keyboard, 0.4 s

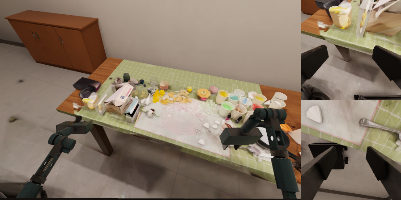R 421 721 337, 0 100 -1, 100 0 0, 53. L -403 731 503, 0 65 76, 100 1 0, 80. Base. Camera 824, 0 73 69, 100 0 0

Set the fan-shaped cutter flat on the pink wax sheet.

R> x1 L> x1 B 19 0 2.1
